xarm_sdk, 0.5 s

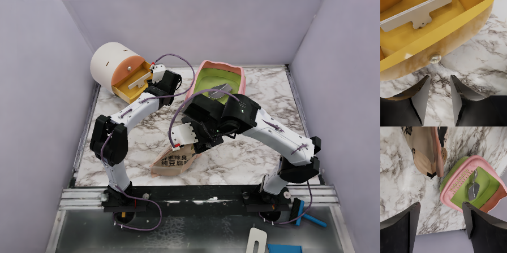R 157 -29 320, 25 37 -89, 84 38 39, 66. L 446 175 169, 76 39 -52, 38 -92 -14, 34. Camera -175 10 951, 49 1 -87, -1 -100 -2
right.set_servo_cartesian([156.8, -29.1, 319.7, 156.5, -12.8, 119.6])
right.set_gripper_position(626)
left.set_servo_cartesian([445.8, 174.7, 168.8, -164.5, -57.6, 9.1])
left.set_gripper_position(321)

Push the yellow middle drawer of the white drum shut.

right.set_gripper_position(634)
left.set_servo_cartesian([472.6, 201.0, 140.1, -175.1, -74.6, 42.7])
left.set_gripper_position(325)
